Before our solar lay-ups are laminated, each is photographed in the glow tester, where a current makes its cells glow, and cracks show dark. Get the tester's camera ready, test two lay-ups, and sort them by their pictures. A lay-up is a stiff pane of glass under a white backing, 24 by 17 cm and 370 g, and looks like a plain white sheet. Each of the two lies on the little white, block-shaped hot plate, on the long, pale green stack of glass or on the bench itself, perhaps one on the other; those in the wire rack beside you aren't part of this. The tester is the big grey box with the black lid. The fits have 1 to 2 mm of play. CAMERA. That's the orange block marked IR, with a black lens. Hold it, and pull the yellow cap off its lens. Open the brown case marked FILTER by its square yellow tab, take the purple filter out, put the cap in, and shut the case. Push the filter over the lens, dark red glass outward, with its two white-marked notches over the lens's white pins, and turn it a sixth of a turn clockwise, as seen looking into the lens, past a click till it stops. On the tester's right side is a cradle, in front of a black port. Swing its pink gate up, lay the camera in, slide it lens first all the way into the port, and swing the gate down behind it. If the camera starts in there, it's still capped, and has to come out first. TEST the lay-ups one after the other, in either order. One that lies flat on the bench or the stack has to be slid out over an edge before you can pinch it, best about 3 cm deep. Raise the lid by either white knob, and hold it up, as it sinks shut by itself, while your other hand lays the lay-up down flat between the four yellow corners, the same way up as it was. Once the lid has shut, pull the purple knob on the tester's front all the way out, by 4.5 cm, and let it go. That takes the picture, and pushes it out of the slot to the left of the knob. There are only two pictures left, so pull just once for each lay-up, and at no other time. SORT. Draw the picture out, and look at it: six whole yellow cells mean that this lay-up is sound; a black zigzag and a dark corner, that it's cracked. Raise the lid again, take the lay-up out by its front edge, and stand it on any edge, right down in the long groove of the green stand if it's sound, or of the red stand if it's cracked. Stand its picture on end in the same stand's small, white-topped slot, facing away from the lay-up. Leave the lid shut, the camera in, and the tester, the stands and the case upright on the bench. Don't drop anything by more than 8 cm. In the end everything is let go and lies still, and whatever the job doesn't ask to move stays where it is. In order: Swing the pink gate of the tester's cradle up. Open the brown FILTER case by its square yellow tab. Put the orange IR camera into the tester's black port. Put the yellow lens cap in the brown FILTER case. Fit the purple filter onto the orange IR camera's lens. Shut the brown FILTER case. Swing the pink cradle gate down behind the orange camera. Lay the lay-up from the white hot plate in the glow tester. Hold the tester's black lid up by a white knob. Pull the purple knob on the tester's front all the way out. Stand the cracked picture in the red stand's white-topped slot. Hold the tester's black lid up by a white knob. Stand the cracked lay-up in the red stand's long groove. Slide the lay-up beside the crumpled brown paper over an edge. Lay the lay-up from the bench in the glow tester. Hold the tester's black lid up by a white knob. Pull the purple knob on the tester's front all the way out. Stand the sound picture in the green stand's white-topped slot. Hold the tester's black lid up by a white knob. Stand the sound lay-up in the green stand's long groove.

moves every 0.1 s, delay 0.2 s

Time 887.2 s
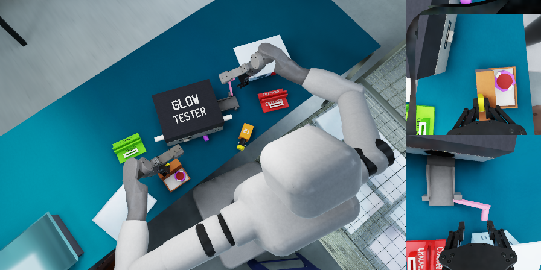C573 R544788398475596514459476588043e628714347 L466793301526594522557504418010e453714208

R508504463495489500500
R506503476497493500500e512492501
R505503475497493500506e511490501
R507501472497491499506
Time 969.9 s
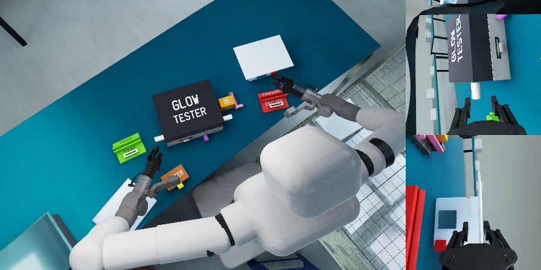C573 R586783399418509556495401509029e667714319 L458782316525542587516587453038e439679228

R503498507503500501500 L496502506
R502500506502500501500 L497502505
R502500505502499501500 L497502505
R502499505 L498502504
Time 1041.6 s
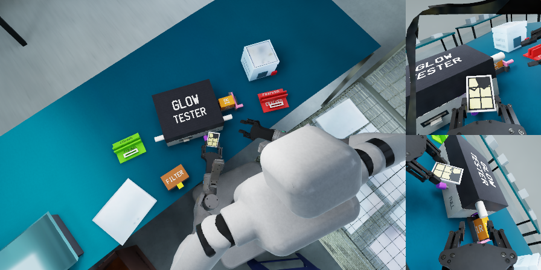C573 R545784343411526538507426567041e669721304 L515792328507510599598519491049e486738201

R500497498491499502500 L512497506506506503490
R500497499492499502500 L512497506506506503490
R500496499491499502500 L513496505507507503490
R500497499491499502500 L514496505507507503490
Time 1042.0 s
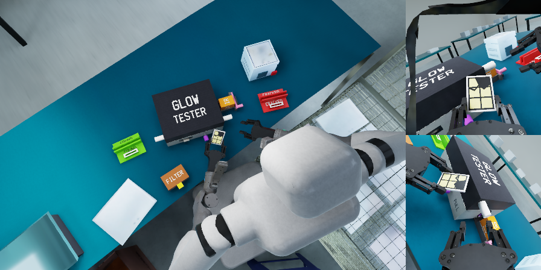C573 R545784341410529533508436577038e670719305 L520789330515500599596525485049e486741204

R500497500492498502500 L512497506506506503490
R500497500493499501500 L511497505506505503490
R500498501494499501500e501499498 L510497504505504503490e506506507
R499498499494499501500e501500497 L509498504504504502490
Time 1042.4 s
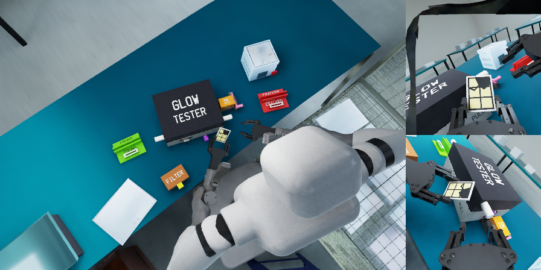C573 R545783341409530527508447585038e670718306 L525787332524491597593531480049e487743208

R500499500494500501500 L507498505504504502490
R500498499495500501500 L505499504504503502490
R500498499496499501500 L506499503503503501490
R500498499497499501500 L506499502502502501490
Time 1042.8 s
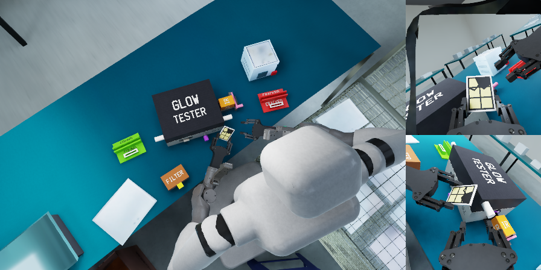C573 R545783341408532524508454589038e671718306 L528786333529486595591535477049e488745211

R500498500491499502500 L504500501
R500497499484499503500 L502501501
R499496500483498503500
R499496500483498503500
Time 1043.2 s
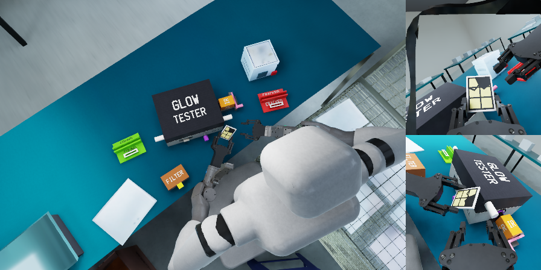C573 R545782339407532519508467594038e671717307 L529785334532484593589538476049e488745212

R499496501483498503495 L502501499
R499496501483498504495 L502501499
R498496502483499504495
R497497502483499503500
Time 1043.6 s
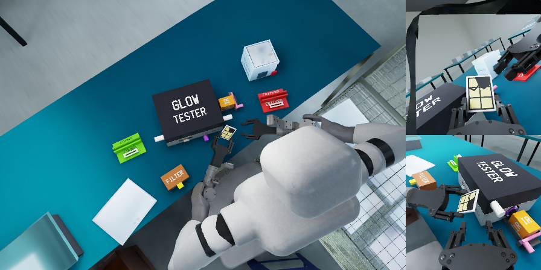C573 R545781338405532507505493600036e670716309 L530785334532484593589538476049e488746213

R496497502484498503500
R496497503485498503500
R497498503489499502500
R497498502490499502500e495508497
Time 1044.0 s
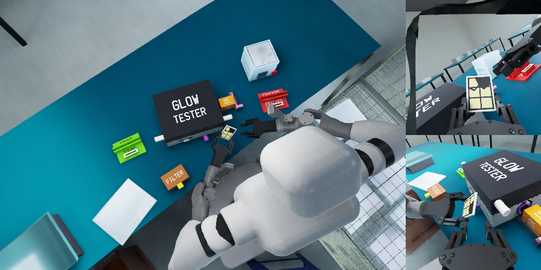C573 R544780338404528498503516599033e669718310 L530785334532483593589537476049e488746213

R497498501487499503500e494510497
R498499502489500502500
R498499502489499502500
R496497501486499503500
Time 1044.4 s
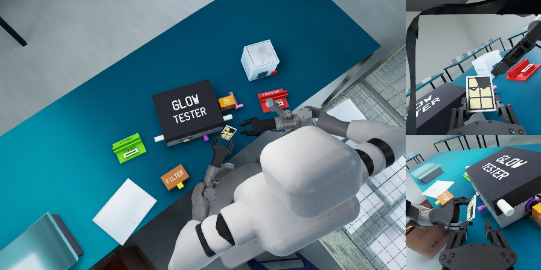C573 R543779338403524492500534594033e667721310 L530785334532484593589537476049e488746213

R496498502489499502500
R497498501489499502495
R497497501486499503495
R497499501489499502500
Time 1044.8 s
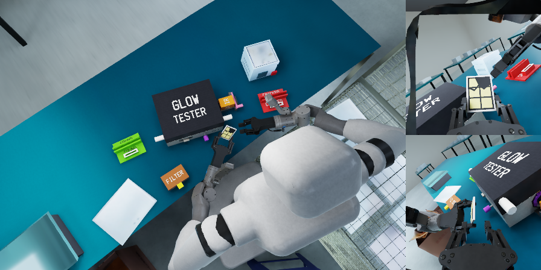C573 R543779338403519486498551586032e664724310 L530785334532484593589537476049e488746212

R498500501495499501500
hold
hold
hold
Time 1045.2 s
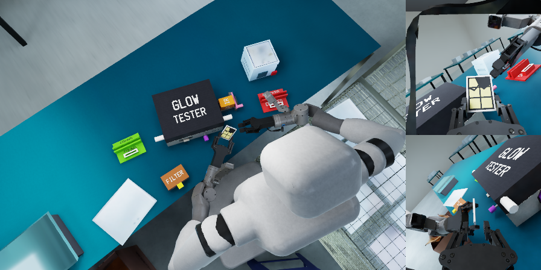C573 R542778338403515483495561579028e662725311 L530785334532484593589537476049e488746212

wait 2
R491500499
R484500497
R483499497
R486500497
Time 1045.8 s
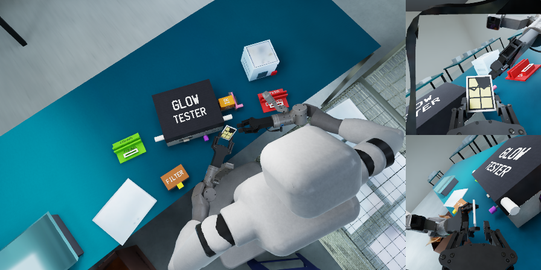C573 R540778338403515483495562578028e661726311 L530785334532484593589537476049e488746212

R489501498
R491501499
R493501500
R494501499
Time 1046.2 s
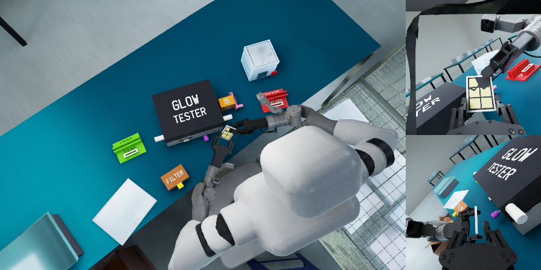C573 R535778337403514482495562578028e658729311 L530785334532484593589537476049e488746212

R496501499
R496501500
R495501500
R495501500
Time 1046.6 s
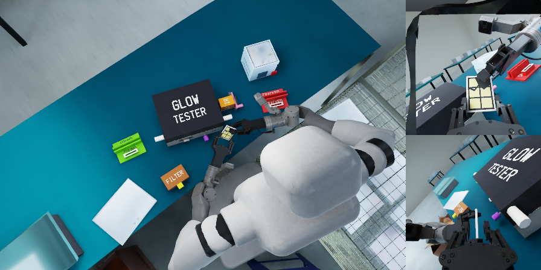C573 R532779336403514482495562578028e657730311 L530785334532484593589537476049e488746212

R498501500501501500471
R499501500501501500471
R500501499500500500483
hold
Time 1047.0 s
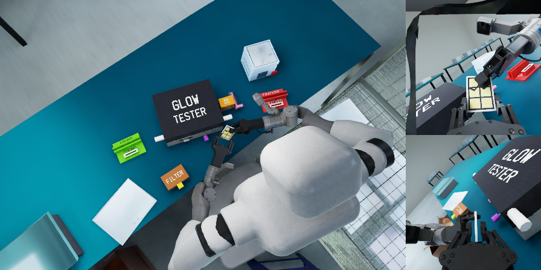C573 R531779337403515483496561579010e656731312 L530785334532484593589537476049e488746212

hold
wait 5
L499500501500500500516
L499500501500500500516
L500500501500500500512
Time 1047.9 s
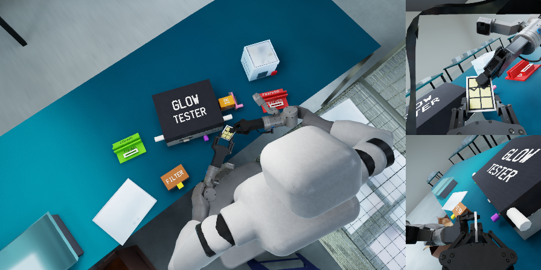C573 R531779337403515483496561579004e656731311 L530785334532484593589537475049e488746212

hold
hold
hold
hold
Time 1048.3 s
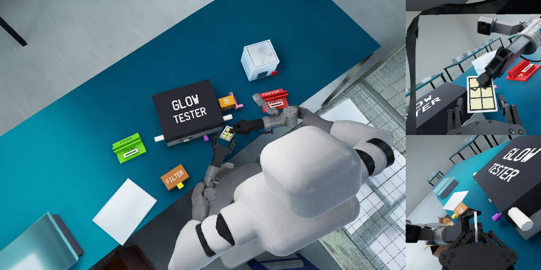C573 R531779336403514483495562579004e656731311 L530785334532484593590537476064e488745212

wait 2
L497501494
L495502489
L493502485500501501500
L494501486
L494500487
R505501503502499499497 L493498491500500502500
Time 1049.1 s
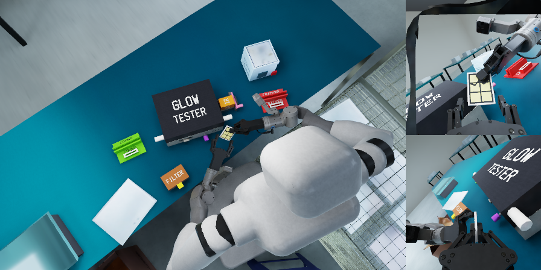C573 R531779336403515483495561579004e656731311 L528786330533484593589538475064e487744210

R510501507504499498497 L491497495500500504500
R513501510504498497497 L490496497500501505500
R513501510504498498497 L491496497499501505500
R513502510505498498497 L490496497499501504500
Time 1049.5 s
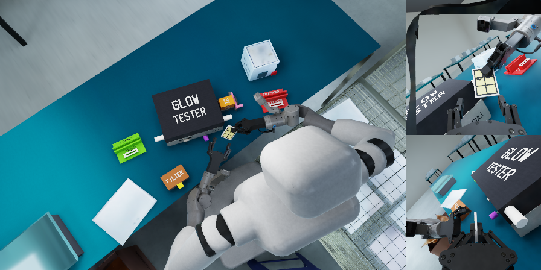C573 R533780337403517482495559580004e657730312 L525786327534486593587541474064e484742208

R514503510505498498497 L491496496500501504500
R513501511504498498497 L491497496500501505500
R510501508503499498497 L493497498500501503500
R510501508503499498497 L493497498499501503494
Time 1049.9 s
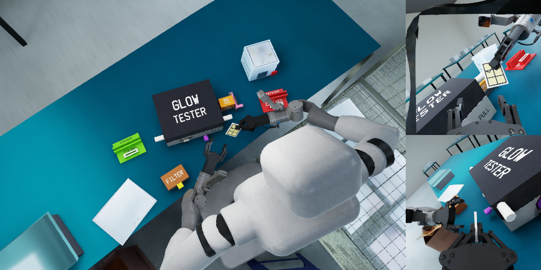C573 R538780340404520480494555583004e659727314 L522785326536489593585546473064e481739206

R511502508504498498497 L492496498499501504494
R513502511505498498497 L490495497500501505500e495493493
R513501511505499498497 L490496497500501505500e495493494
R514501510504499497497 L489496497499501505500
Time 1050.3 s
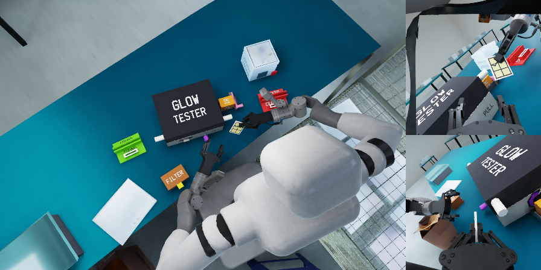C573 R542781343405524479494551586004e660725315 L518784325538492592581551471059e477737205

R514501509504498497497 L490496498499501505500
R513501510504498498497 L490495498499501505500
R509501508503499499497e501499499 L494497498500501503500
R510502508504499498497 L493497498500501503500
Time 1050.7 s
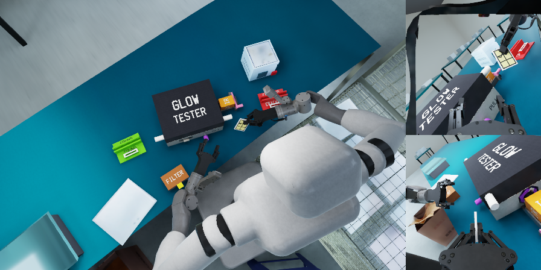C573 R547782346407528478494547588004e662722316 L514783325540496592577556469059e475734203

R511502507503498498497 L491497498500501504500
R514502509504498498497 L489496498499501505500
R513502511505498498497 L490497498499501505500
R514502510504498497497 L490496497499501505500
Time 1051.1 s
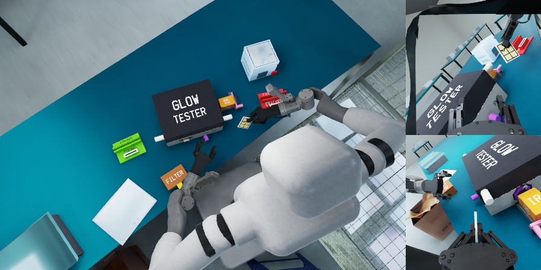C573 R551783349408532477492542590004e663721317 L511782324541499591573560468059e471731203

R514501510504498497497 L490497497499501505500
R514501510505498498497 L490496498500502505500
R509501508503499499497 L493497499500501503500
R509501508503499498497 L492497499500501503494
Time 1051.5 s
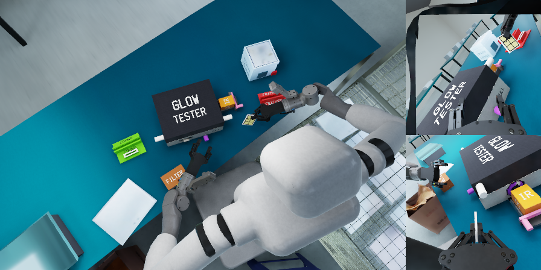C573 R556784352410536477491538592004e664719318 L507781323542503591569564466059e468727202

R512501509504498498497 L490498499499501504494
R514501510504498498497 L488498499499501505500
R514502511504499498497 L488498499500501505500
R513501511505498498497 L488498498500501505500
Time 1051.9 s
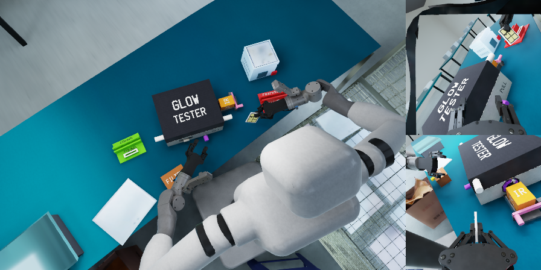C573 R560784355411539476490533594004e664718319 L503781323543506590565567465054e465725202

R514501510505498497497 L488498498499501505500
R513501510504498497497 L488498499499502505500
R510501507503499498497 L492498499500501503500e499497498
R510501508503499499497 L491499500500501503500e500498498
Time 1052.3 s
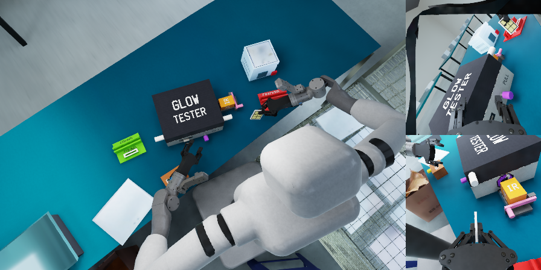C573 R565785359413544477488528595004e665716320 L498780322544511589559572463053e462721202

R512502509504498498497 L489501499499501503500
R514501510504498498497 L485500500499501504500
R513500510504498498497 L485499500500501505500
R514502510505499497497 L485500500500501505500
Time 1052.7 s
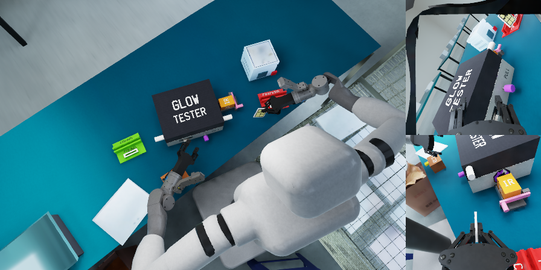C573 R569786361415547477487524596004e665714321 L494780322544514589555574461053e461719201

R514501511505499498497 L485500500499501505500
R514501510504498498497 L485500500499501505500
R510501507503498498497 L490499500500501503500
R509500508503499498497 L490500500500501503494
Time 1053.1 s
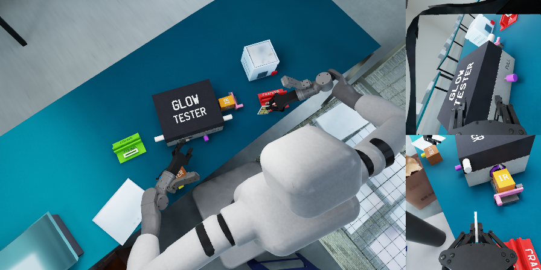C573 R574787364416550478485519597004e666713321 L488781322545517588550577460053e459717202

R511501508504499498497 L487501500499501504494
R514501509504498498497 L484501501499501505500
R514501509504498498497 L485501501500501504500
R513501511504498498497 L485501501500501504500
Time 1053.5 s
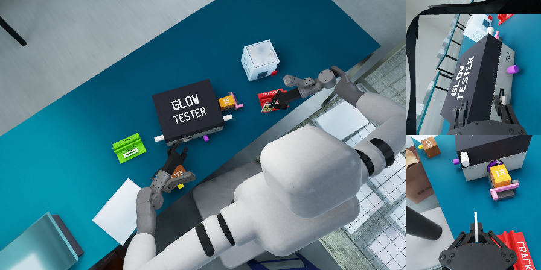C573 R578788367419554478483514598004e666712322 L483781322544521587544579459048e457715203

R513502510504498497497 L484501500499501504500
R513501510504499498497 L484500500499501505500
R511501507503499498497 L488500501500501504500
R511502507503499498497 L488500501500501504500e500501500
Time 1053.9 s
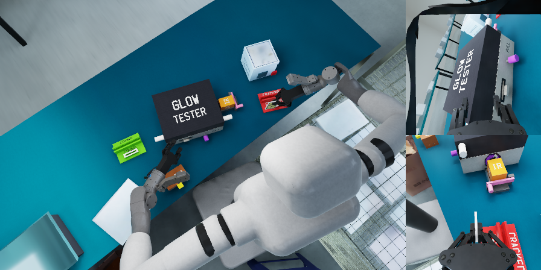C573 R582788371421557479481510598004e666711323 L478782322544523586540581457047e456714204

R510501507503498498497 L486501500499501504500
R512501507503498498497 L485501500499501504500
R511501508504499498497 L485501500500501504500
R512502508504499498497 L484500501500501504500
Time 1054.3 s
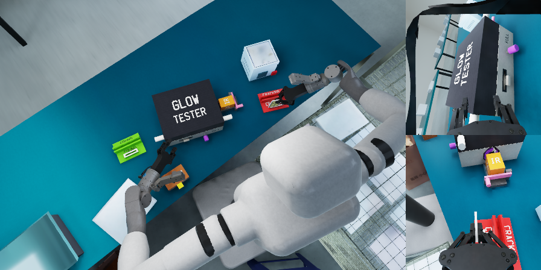C573 R587789373423560480479506598004e666710323 L472782322544527586534583456047e455713204

R511502508503498498497 L484501501499501504500
R511501508503498498497e500493506 L485500501499501505500
R508501507503499499497e500492505 L488500501500501504500
R506502504 L489500501500501503495
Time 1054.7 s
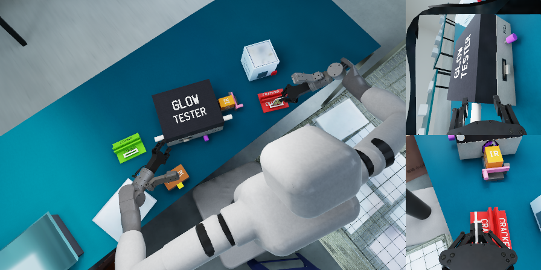C573 R591790376425563481477502597004e666710324 L466783323543531585529584455047e454713205

R503502502 L489501501500501503495
R501502501 L490500500
R501502501 L491500500500500502500
R500502500 L492500501499501503500
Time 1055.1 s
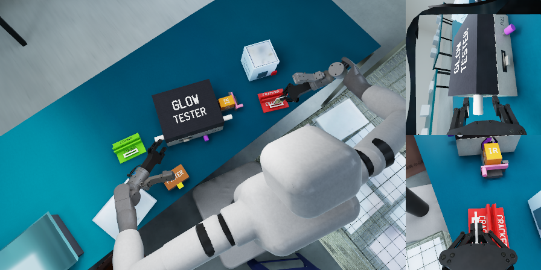C573 R592791377426564482476500597004e666708325 L462784323543533584524585454043e454713206

L492500501
R500502500 L493499500500500502500
R501502501 L494501499
R500502501 L495500500500501502500
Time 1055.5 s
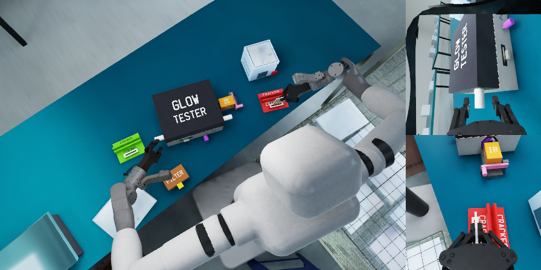C573 R592792377426564482476500597004e666709325 L458784323542535584521586453043e453712207

Re500495504 L495500501
R500501500e500495504 L496500501
R503500501 L497500500500500501500
R502500501 L498501499
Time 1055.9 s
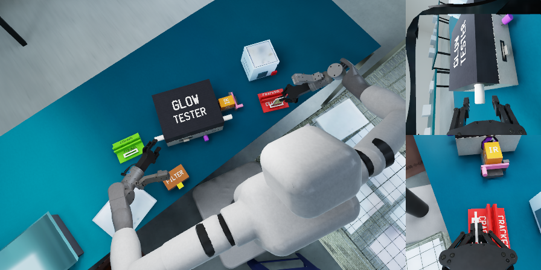C573 R592793377425564482476500597004e665709326 L456784323542536583519586453043e453713207

R502500501 L498500499
L497500500500501501500
R501500501 L497499500
R500501501 L498500500
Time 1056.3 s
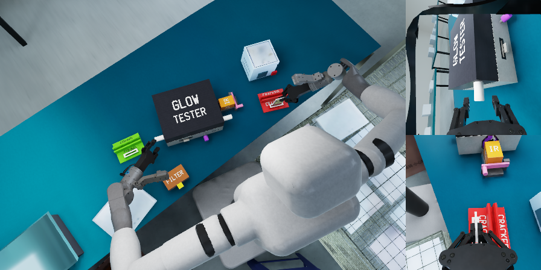C573 R592793377426564482476500597004e665708326 L455784323542537583518586453043e453713208

L498500500500500501500
L498500500
R499501499 L498500500
R500502500 L497500500500501501500
